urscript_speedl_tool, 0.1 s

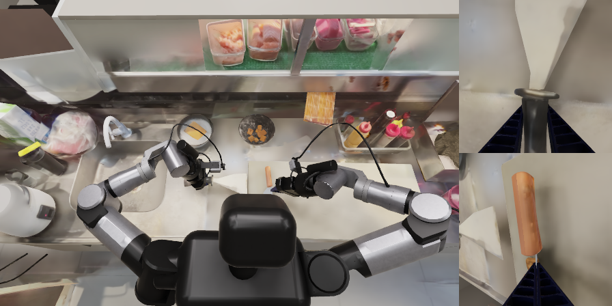R 160 1002 328, -55 80 23, 81 58 -8, 3. L -115 1015 376, 35 94 6, 8 3 -100, 30. Camera 1084, -2 89 45, 100 2 0

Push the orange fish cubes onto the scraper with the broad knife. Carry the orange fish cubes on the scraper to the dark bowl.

speedl(in_tool([0.000, 0.000, 0.000, 0.00, 0.00, 0.00]), a=5) # right
rq_move(255) # right
speedl(in_tool([-0.029, 0.132, 0.020, 0.00, 0.00, 0.00]), a=5) # left
rq_move(255) # left
